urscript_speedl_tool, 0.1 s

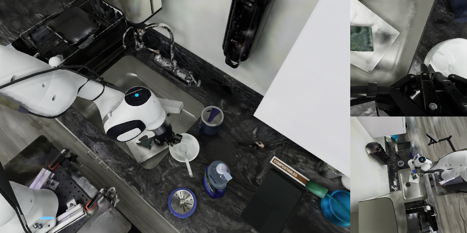R -33 881 347, 23 97 -1, 91 -22 -34, 6. Camera 955, -2 88 47, 100 2 0

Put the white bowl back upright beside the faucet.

speedl(in_tool([0.074, -0.001, -0.155, 0.03, 0.05, -0.19]), a=5)
rq_move(255)
